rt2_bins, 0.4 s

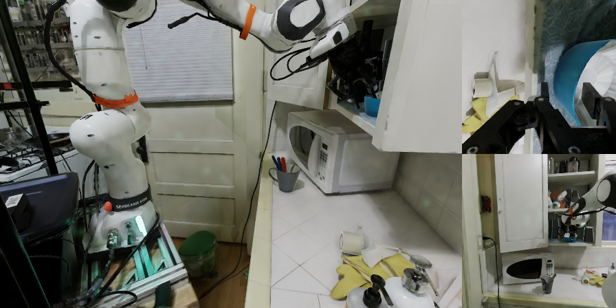R 605 -312 402, 40 -29 -87, 69 -52 50, 41. Camera -9 -688 500, 44 82 -36, 88 -48 -3

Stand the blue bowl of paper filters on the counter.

0 128 128 128 128 128 128 140
